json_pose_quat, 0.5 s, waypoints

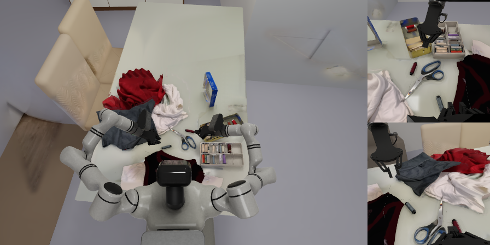R 409 -111 106, 28 72 -63, 92 -40 -4, 1. L 344 99 146, 0 -58 -82, -100 1 0, 16. Camera -130 -32 1221, 47 -1 -88, -2 -100 0
{"right": {"position": [0.409, -0.111, 0.106], "rotation": [0.250, -0.760, -0.489, -0.348], "gripper": 0.001}, "left": {"position": [0.344, 0.099, 0.146], "rotation": [0.214, 0.670, -0.678, 0.215], "gripper": 0.016}}

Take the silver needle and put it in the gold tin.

{"right": {"position": [0.446, -0.182, 0.095], "rotation": [0.164, -0.851, -0.346, -0.359], "gripper": 0.000}, "left": {"position": [0.312, 0.169, 0.156], "rotation": [0.213, 0.673, -0.676, 0.213]}}
